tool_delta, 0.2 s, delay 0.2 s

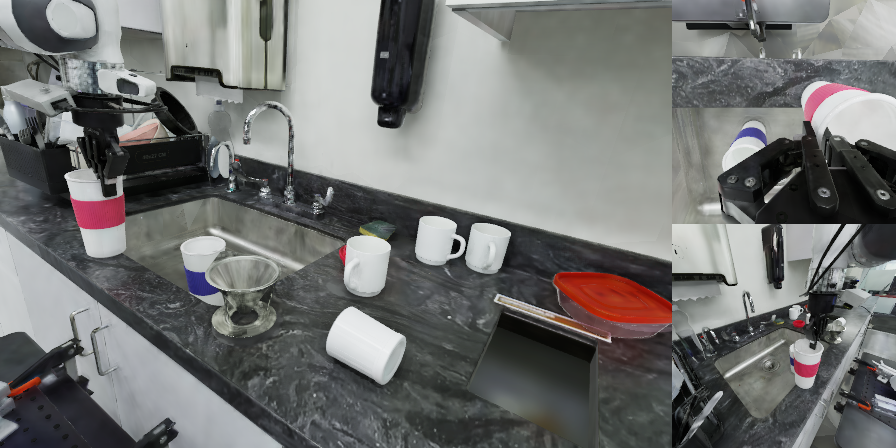R -403 209 637, -6 100 5, -82 -8 57, 7. Camera 498, 3 36 93, 100 -8 0

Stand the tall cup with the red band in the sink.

R499501470500500500493
